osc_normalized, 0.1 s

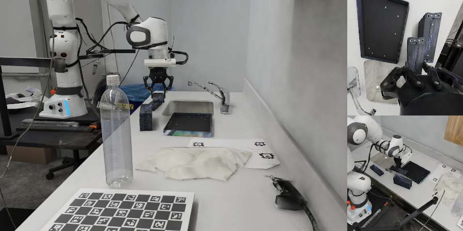R 431 -19 114, -2 -1 -100, -99 -17 2, 54. Camera 635 -1264 387, -10 95 -28, 99 11 -1

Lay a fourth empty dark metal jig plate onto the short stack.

[-0.042, -0.071, -0.003, 0.000, 0.000, 0.000, 0.68]
